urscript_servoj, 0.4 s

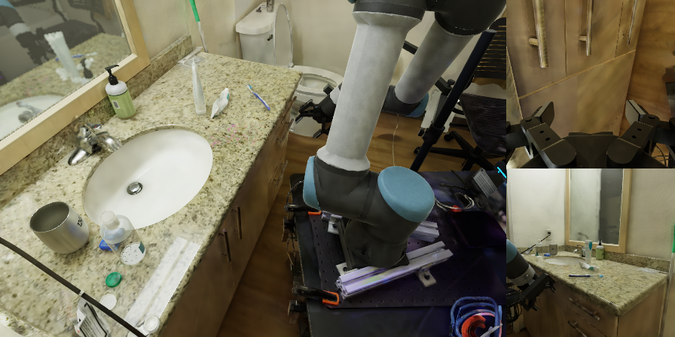R joints -291 -68 130 -141 -56 -8, 472 110 -63, 5 57 -82, -26 -78 -57, 85. Camera -353 322 618, 67 -1 -74, -1 -100 0
servoj([-5.0758, -1.1821, 2.2669, -2.4606, -0.9845, -0.1470])
rq_move(0)

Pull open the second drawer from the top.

servoj([-5.0652, -0.7617, 2.0395, -2.8836, -0.7978, 0.0562])
